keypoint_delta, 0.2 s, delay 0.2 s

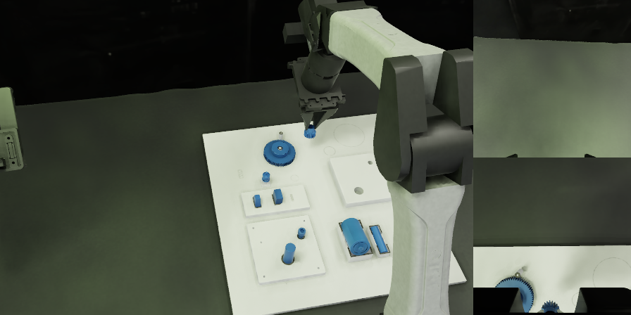R 149 636 593, -5 95 30, 99 1 15, 12. L -323 499 383, -15 72 68, 98 0 21, 73. Camera 714, 1 78 63, 100 -2 0

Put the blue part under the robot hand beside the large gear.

R466500522516503492491502489 L500500500
